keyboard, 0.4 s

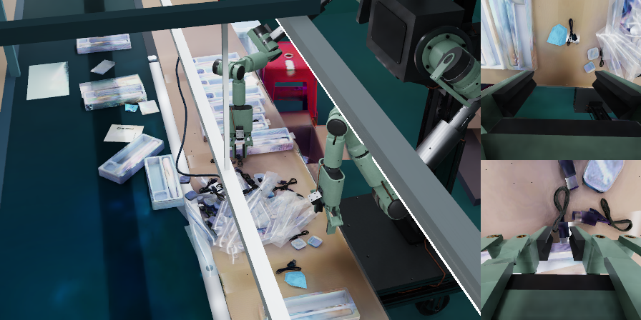R -3 1337 1800, 1 100 -8, -100 0 -7, 24. L 237 1163 1239, -2 100 1, -28 -1 96, 75. Base. Head -15 54. Camera 1363, 0 61 80, 100 0 0

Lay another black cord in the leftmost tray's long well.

R> d8 r62 w8 i1 e6 x24
